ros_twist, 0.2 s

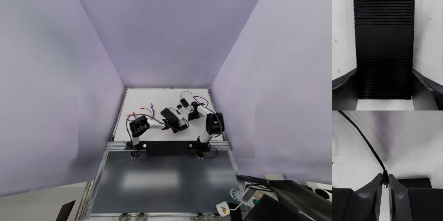R 264 -242 35, 0 -3 -100, -98 -21 1, 7. L 177 -101 18, 20 -63 -75, -95 -30 0, 65. Camera -171 11 954, 52 0 -86, -1 -100 -1

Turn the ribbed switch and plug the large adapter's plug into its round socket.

right_twist: {linear: {x: -0.063, y: -0.026, z: 0.001}, angular: {x: -0.04, y: -0.02, z: 0.15}}
right_gripper: {position: 0.000}
left_twist: {linear: {x: 0.000, y: 0.000, z: 0.000}, angular: {x: 0.00, y: 0.00, z: 0.00}}
left_gripper: {position: 0.050}
